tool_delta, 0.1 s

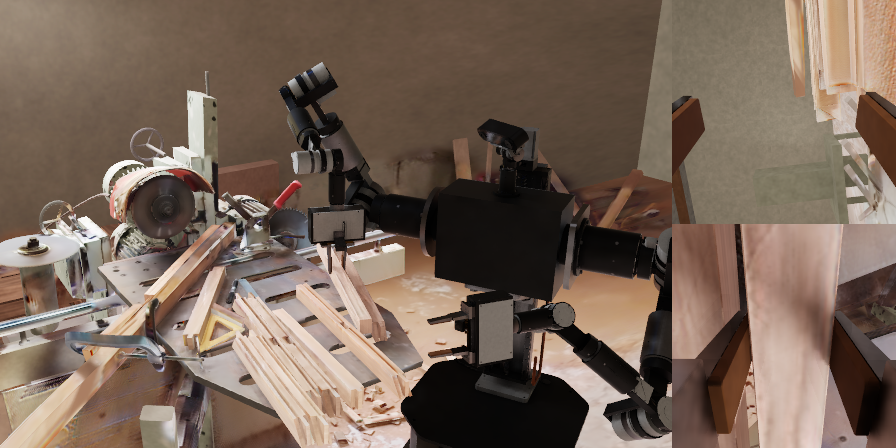R 2 755 1734, 0 100 0, -98 0 -21, 28. L 199 712 1284, -96 2 -29, 5 99 -9, 65. Base. Head -35 31. Camera 808, 0 34 94, 100 0 0

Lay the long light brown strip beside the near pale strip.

R500501503500500500484 L500500500500500500499 B500500500 E501500
